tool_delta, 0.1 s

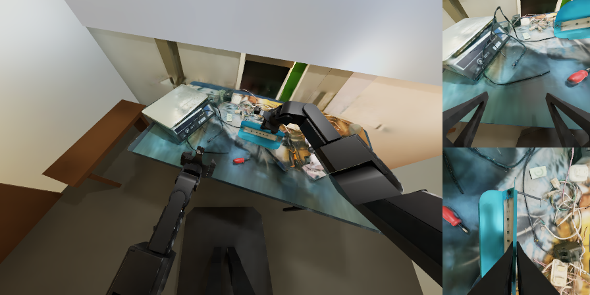R 214 496 405, -27 91 31, 39 -19 90, 4. L -88 523 249, 16 54 83, 94 17 -29, 99. Base. Camera 632, 0 87 50, 100 0 0

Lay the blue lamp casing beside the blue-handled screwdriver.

R480494490490496522496 L500500500500500500499 B500500500
